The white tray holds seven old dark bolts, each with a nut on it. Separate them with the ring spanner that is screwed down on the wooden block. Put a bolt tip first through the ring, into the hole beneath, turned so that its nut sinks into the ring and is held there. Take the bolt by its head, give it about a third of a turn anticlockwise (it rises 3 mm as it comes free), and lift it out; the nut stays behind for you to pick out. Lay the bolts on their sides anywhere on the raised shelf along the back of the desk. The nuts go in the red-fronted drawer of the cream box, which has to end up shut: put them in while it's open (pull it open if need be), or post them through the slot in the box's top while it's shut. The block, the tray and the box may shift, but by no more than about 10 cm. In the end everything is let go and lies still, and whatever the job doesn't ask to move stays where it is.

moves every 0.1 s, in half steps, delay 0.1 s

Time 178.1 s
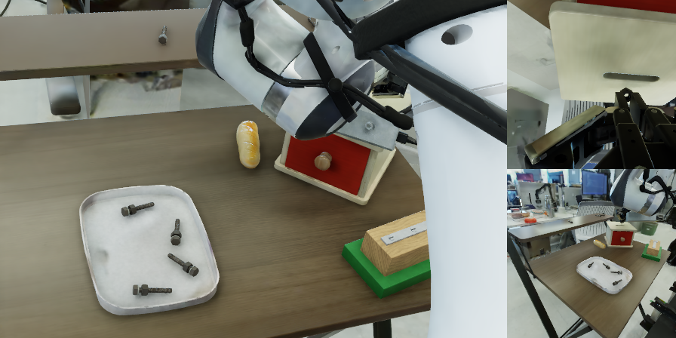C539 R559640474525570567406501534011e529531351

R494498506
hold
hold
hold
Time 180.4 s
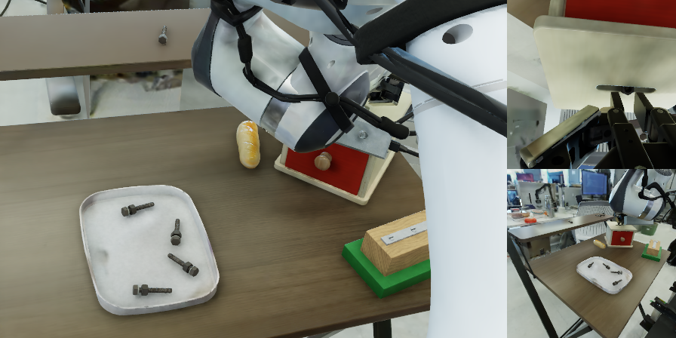C539 R558644475524570568406500533021e530534353

hold
hold
hold
hold
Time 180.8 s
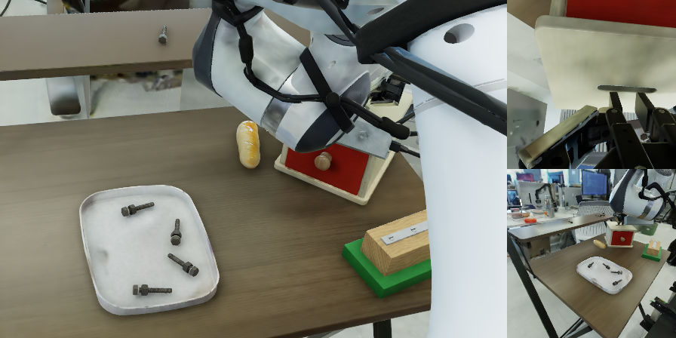C539 R558644475524570568406500533022e530534354

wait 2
R498484497
R498468492
R490452483497494502500
R483438473490488503500
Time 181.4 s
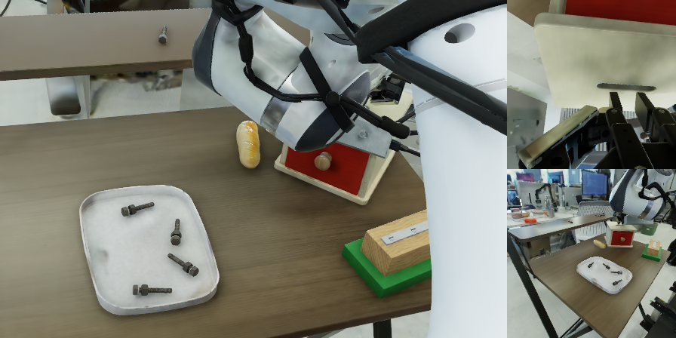C539 R558642475524569568406500533022e531532352

R464440449480476505500
R447450427469464506500
R437462409463458507500
R434472399460454506500
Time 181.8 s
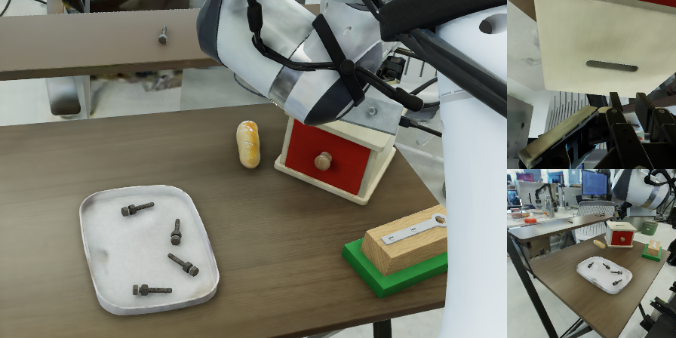C539 R553636473516573566403500524022e532526348

R435482397459454505500
R438488397460454502500
R441494400462454501500
R440496403461454499500
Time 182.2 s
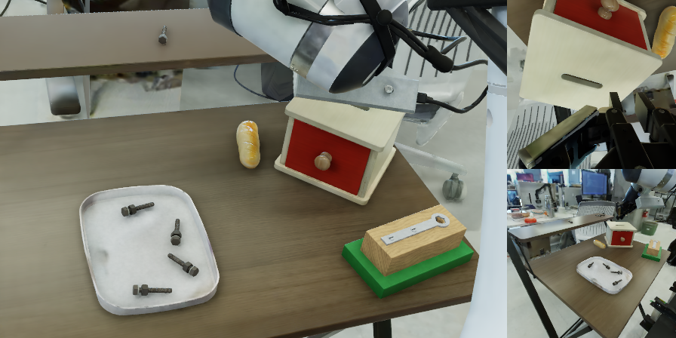C539 R543633462500585552400501499022e535515339

R443498408461454497500
R445496411463454496500
R446498416464454493500
R447498418464456493500
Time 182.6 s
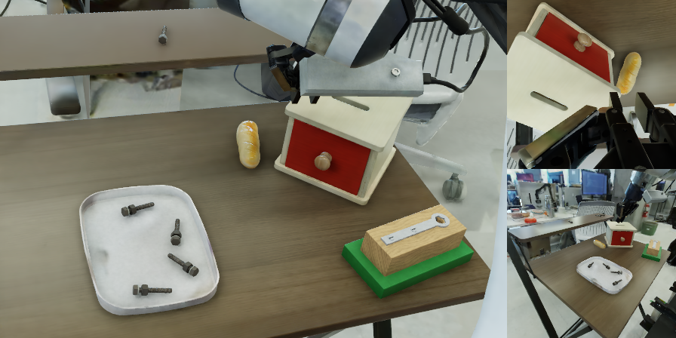C539 R536634453493593537402501479022e535511335

R449498421465456490500
R449496426466456489500
R450496432468454488500
R452496435470454487500
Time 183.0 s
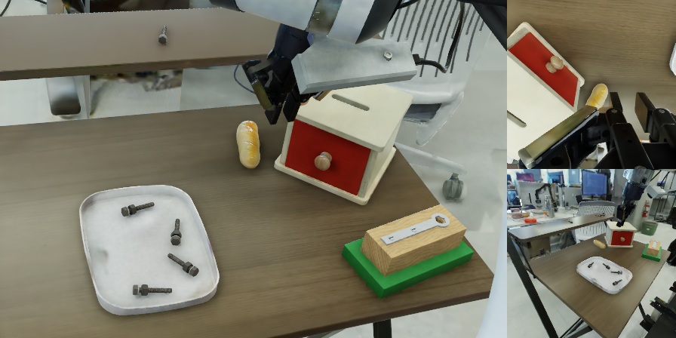C539 R528636443493598520409501458022e534509332

R454498439471456484500
R455498440470456483500
R456500442470456480500e480502497
R455502445472456479500e477506499
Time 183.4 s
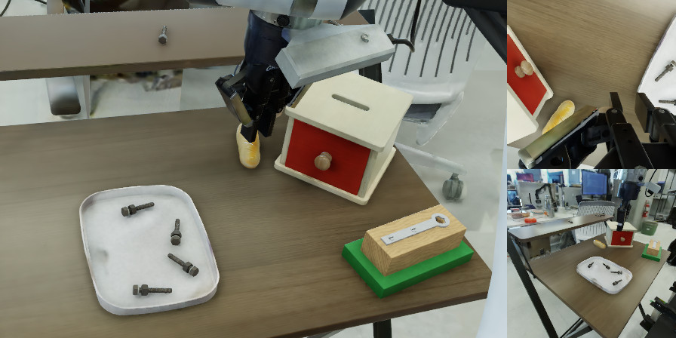C539 R521637434498600504421501439022e532509331

R456506447474456478500
R454510448475456475500
R454514448476456474500
R453514449478456473500
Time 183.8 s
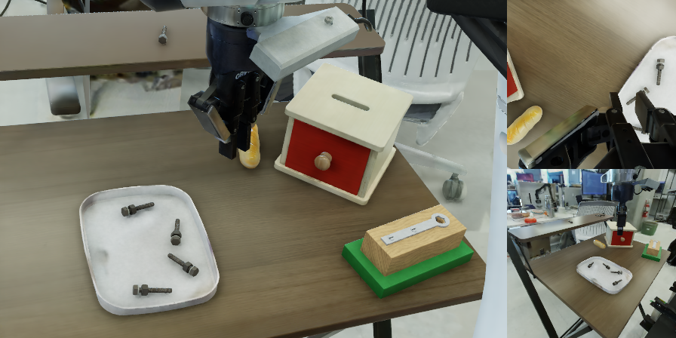C539 R514638426510599494437502423022e528510331

R454516448477456472500
R455514449479456471500
R455516449481456470500
R457516448482456469500
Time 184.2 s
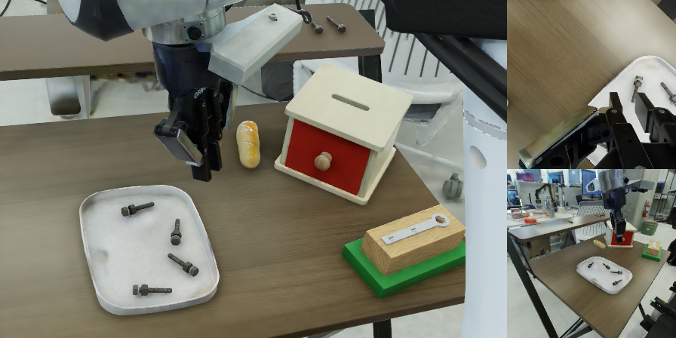C539 R506642418528595489458502409022e521513331

R457518448484458468500
R459520447486458467500
R459524447488458466500
R459526447491458464500
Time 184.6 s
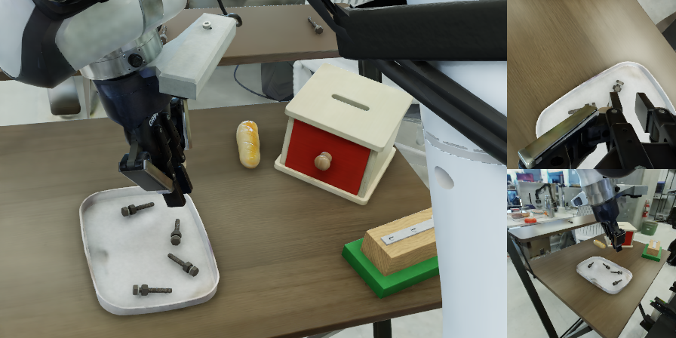C539 R500646411543590491478501403022e515515330

R461532446494460464500
R461536446495460464500
R471544452498464464500
R482546460500468468500
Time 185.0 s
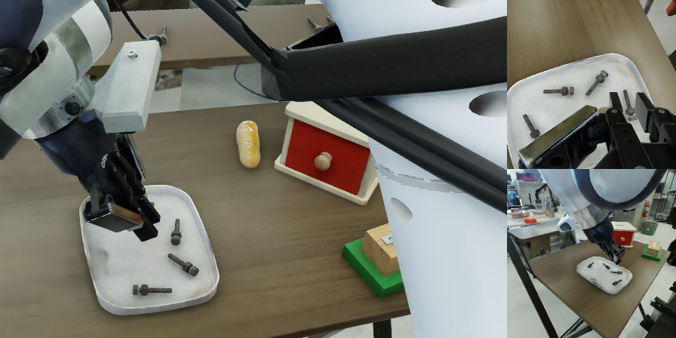C539 R493652403558582501501500400022e506519327

R492540470502476471500
R506534483502484478500
R512528493503490485500
R514520501503494489500
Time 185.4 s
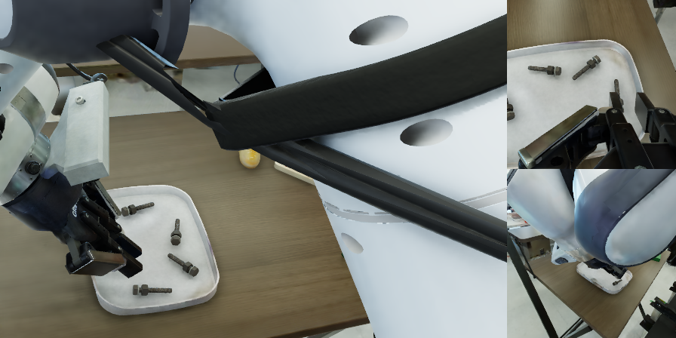C539 R490660398566574510516499401022e499525326

R512516505504496491500
R507510505503498494500
R503510505e492510502
R503510505
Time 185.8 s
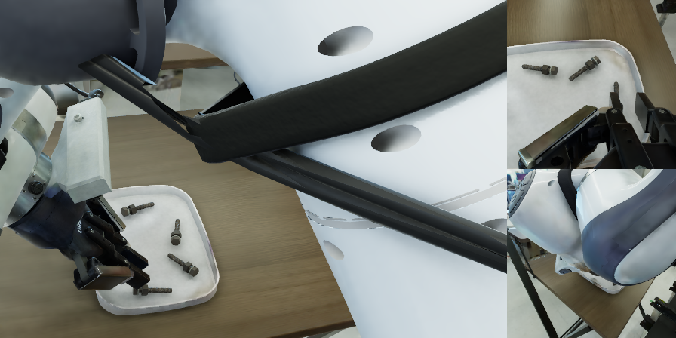C539 R493664398569571512519498402022e497527327

R503512505
R503514505
R503510505
R503506505
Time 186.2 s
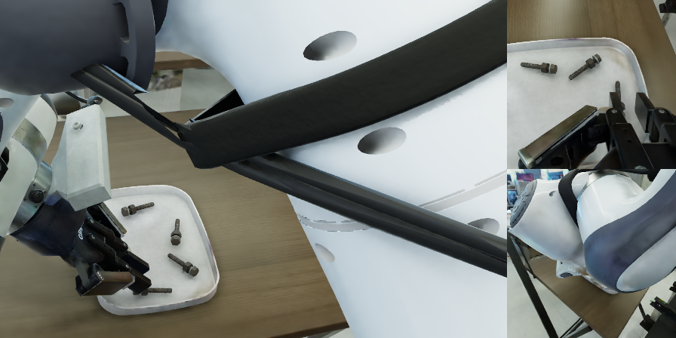C539 R493666398570571513520499402022e496528327

R500502504
R500498504
R500496504
R500496504
R502498503
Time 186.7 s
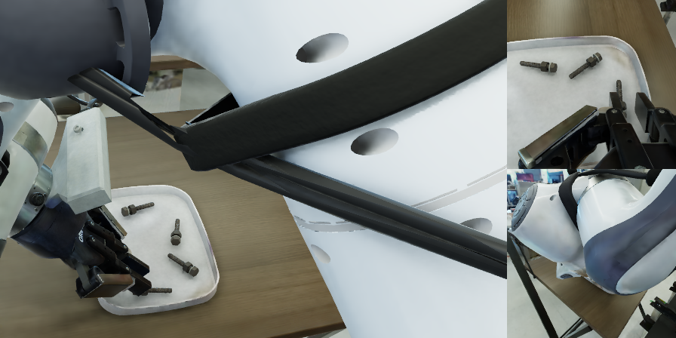C539 R493666398570571513519499402022e496529328

hold
hold
hold
hold
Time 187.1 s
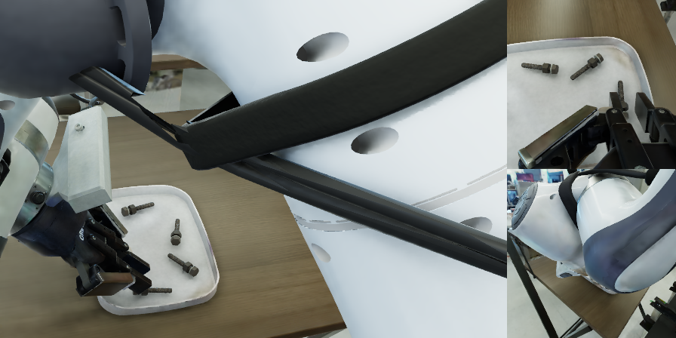C539 R493666399570571513519500402022e496529328

hold
R503502501
R504506500
R505508502
R505510502
R505512504
R505514504
R503514505
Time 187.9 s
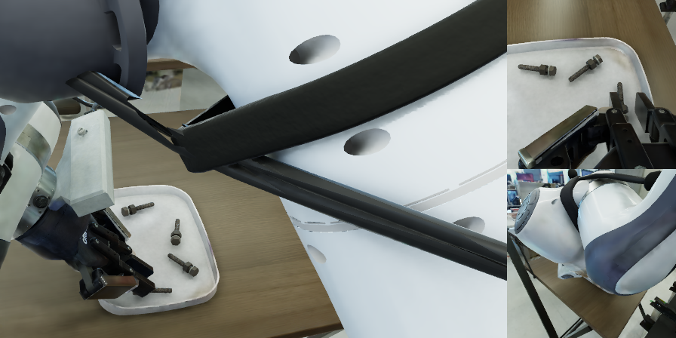C539 R494668399570570513518499402022e495530328

R500514504
R500514504
R497514504
R497512504
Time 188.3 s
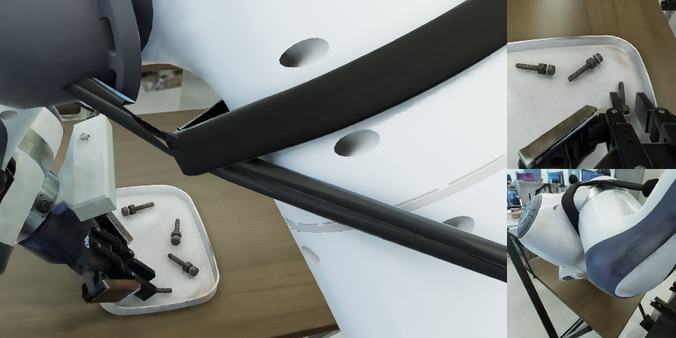C539 R495669399570570512518499402022e495531329

R497508504
R497504504
R497504504
R497502504
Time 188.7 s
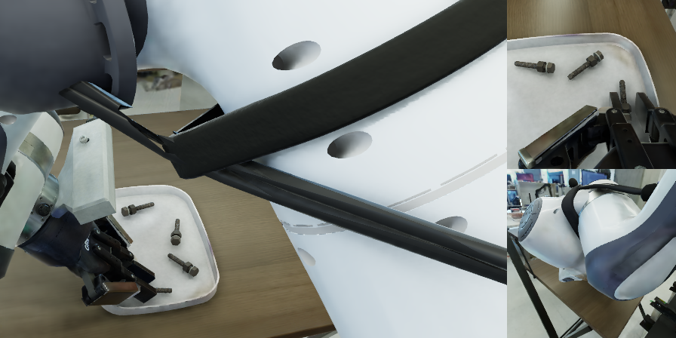C539 R495670399570570513518499402022e495532329

hold
hold
hold
hold
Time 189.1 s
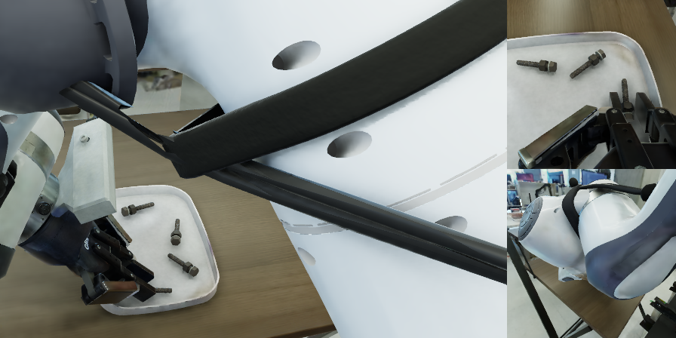C539 R494670400570571513518500402022e495532329

hold
R502500499500500500478
R502500499500500500478
R501500497500500500481
R501500497500500500487
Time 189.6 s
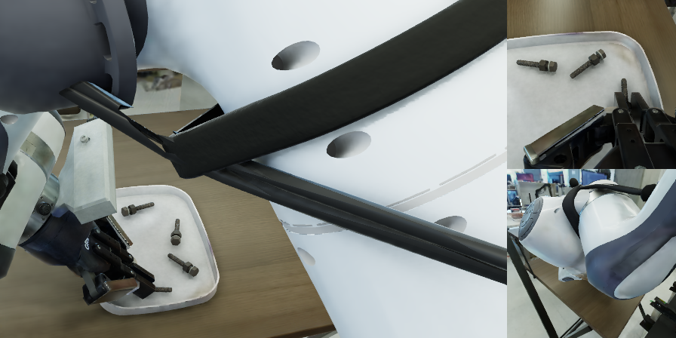C539 R494670400570571513518500402013e495531329

R501500497500500500487
R501500497500500500487
R501484497
R501466497
R504442500498500505490
R509418500499500510490
R533400502495502519490
R559392503492502530490
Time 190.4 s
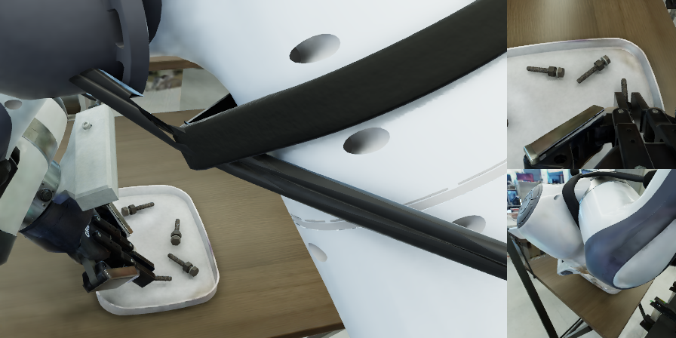C539 R494666401568572513518501402013e497528328

R579404506488502536490
R592418503489504541490
R590432497489504541490
R587444495489504541490
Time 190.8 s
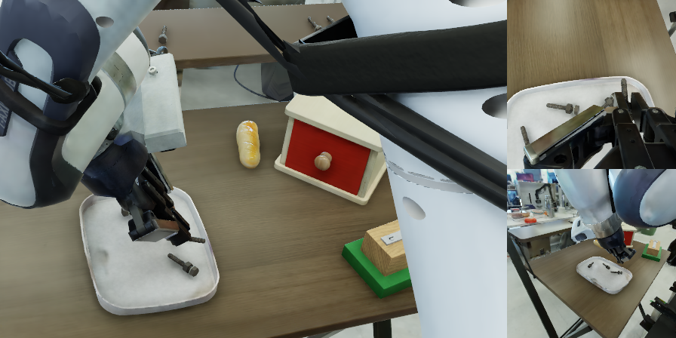C539 R505653407557582511516502401013e510516327

R581450493490502543490
R572456494490500540490
R571460496491500542490
R573462500492500543490
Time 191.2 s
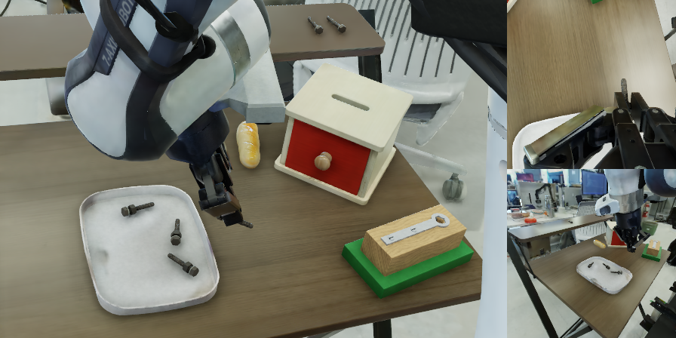C539 R518648410540591506513501401013e524508325

R564466500492500539490
R569468505495500540490
R568468507494500542490
R556472505497500539490
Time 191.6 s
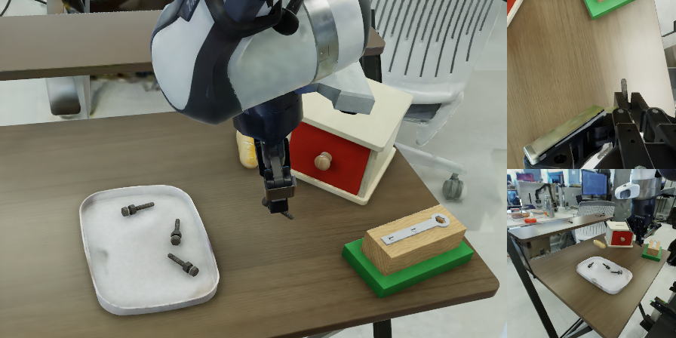C539 R531644413522597502510500401013e535504324

R560472510498500540490
R560474512497498543490
R553476512498498538490
R558476518498498538490
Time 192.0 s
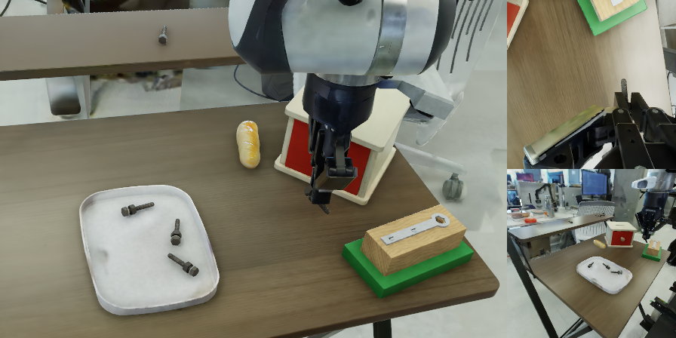C539 R543642415503600500507500400013e542503324

R557476520498498540490
R546478520495496540490
R553480525496496541490
R556486530496496541490
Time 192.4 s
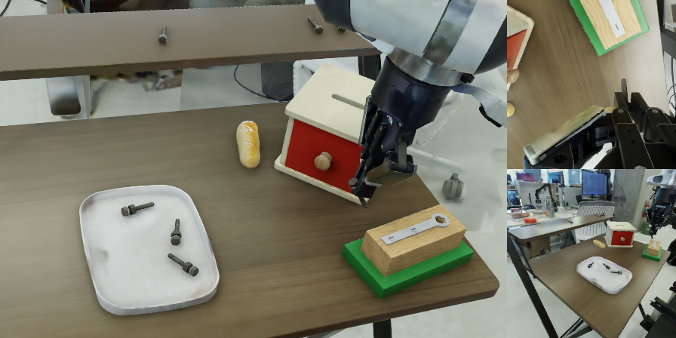C539 R555639417485599500505501400013e549503325

R551490533496496541490
R556494538496496541490
R556498542497496543490
R555498545499496542490
